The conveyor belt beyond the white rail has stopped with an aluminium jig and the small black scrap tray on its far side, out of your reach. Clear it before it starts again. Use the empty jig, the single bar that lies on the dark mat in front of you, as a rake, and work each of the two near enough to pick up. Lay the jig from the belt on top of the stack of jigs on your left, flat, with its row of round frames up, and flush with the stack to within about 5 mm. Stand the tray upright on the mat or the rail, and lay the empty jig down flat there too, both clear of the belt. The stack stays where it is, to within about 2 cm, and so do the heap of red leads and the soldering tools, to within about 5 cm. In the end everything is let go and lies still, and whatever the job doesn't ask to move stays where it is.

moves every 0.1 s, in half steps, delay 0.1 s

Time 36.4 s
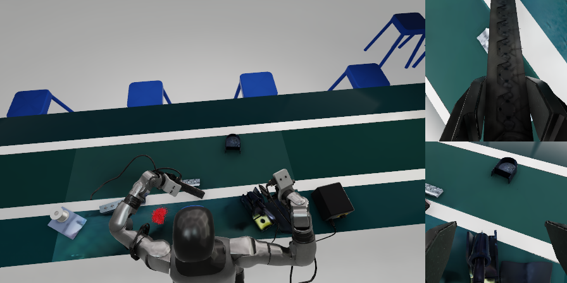C559 R554723347462557573589502545082e572717282 L460758357545587520451543424034e419722307

L509516487486488479490
L507516488485486477490
L509518487482486476490
L509516487486488479490
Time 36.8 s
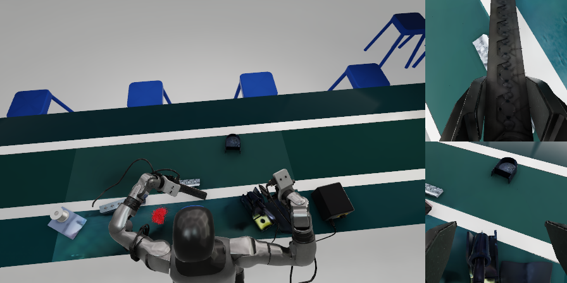C559 R554723347462557573589502545082e572717282 L461762355552584517462540417034e418724306

L509514487483488478490
L510518485482486476490
L509514487484488480490
L512514486484486480490
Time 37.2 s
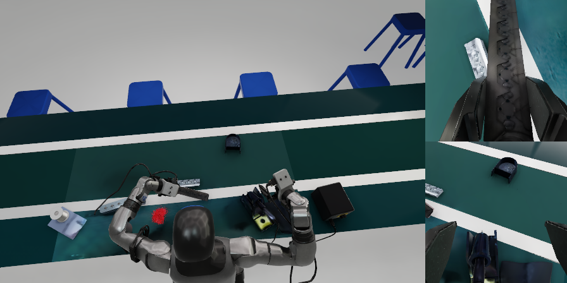C559 R554723347462557573589502545082e572717282 L461766353559579513473535410034e418727304

L512516484481484477490
L510514485484488480490
L511514486486488479490
L512516486482484476490
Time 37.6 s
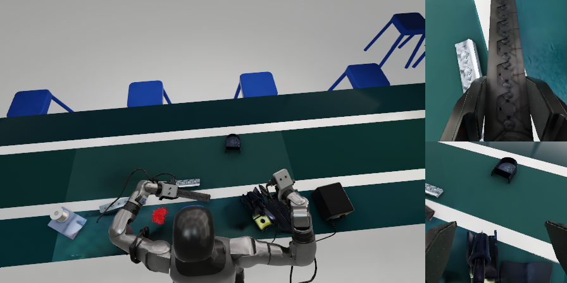C559 R554723347462557573589502545082e572717282 L462769351565575511484528405034e417729302

L512514486484488480490
L512510486484486480490
L512512484483484478490
L512518478478482475490
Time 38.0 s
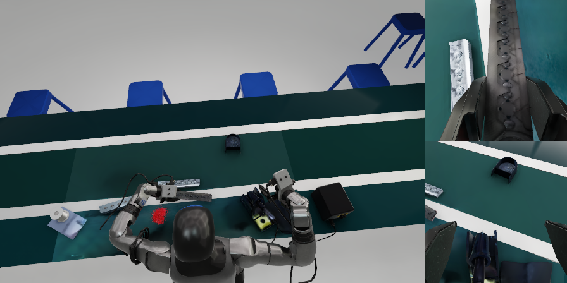C559 R554723347462557573589502545082e572717282 L462772349571570510494520402034e417731301

L511516480476482474490
L510514485478482475490
L512516484481484478490
L510514485484488482490
